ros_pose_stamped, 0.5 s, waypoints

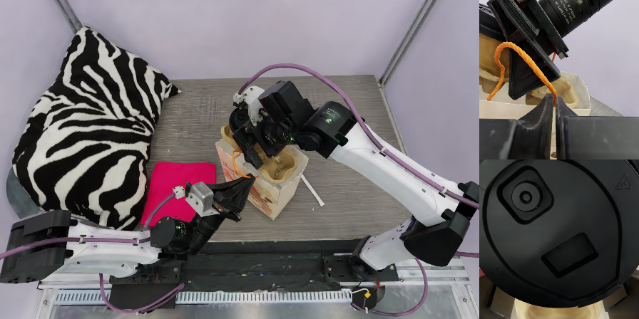R 258 -19 279, 46 50 -74, 74 -67 1, 80. L 155 8 300, 69 -61 38, -71 -67 21, 3. Camera -110 15 856, 50 2 -87, -1 -100 -3
right_pose: {position: {x: 0.2581, y: -0.0190, z: 0.2785}, orientation: {x: -0.850, y: -0.380, z: -0.333, w: 0.146}}
right_gripper: {position: 0.0801}
left_pose: {position: {x: 0.1550, y: 0.0079, z: 0.3005}, orientation: {x: 0.539, y: -0.137, z: 0.738, w: 0.382}}
left_gripper: {position: 0.0030}

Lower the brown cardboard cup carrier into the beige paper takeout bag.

right_pose: {position: {x: 0.2561, y: -0.0312, z: 0.2220}, orientation: {x: -0.860, y: -0.386, z: -0.306, w: 0.134}}
right_gripper: {position: 0.0701}
left_pose: {position: {x: 0.1550, y: 0.0072, z: 0.2994}, orientation: {x: 0.539, y: -0.141, z: 0.737, w: 0.382}}
left_gripper: {position: 0.0000}
